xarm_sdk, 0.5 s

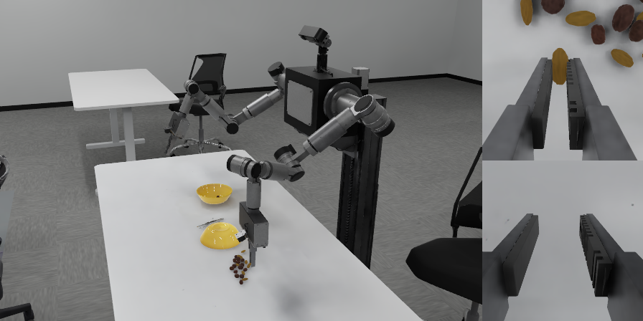R 547 -388 153, 42 0 -91, -1 -100 0, 24. L 459 450 49, 1 0 -100, -6 -100 0, 8. Camera 940 1680 869, -32 -88 -34, -94 34 0
right.set_servo_cartesian([546.8, -387.6, 152.8, 179.9, -24.8, -0.3])
right.set_gripper_position(226)
left.set_servo_cartesian([458.8, 449.9, 49.3, -180.0, -0.7, -3.4])
left.set_gripper_position(78)

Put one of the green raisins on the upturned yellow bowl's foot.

right.set_gripper_position(232)
left.set_servo_cartesian([482.9, 383.3, 57.6, -180.3, -0.6, -8.4])
left.set_gripper_position(59)
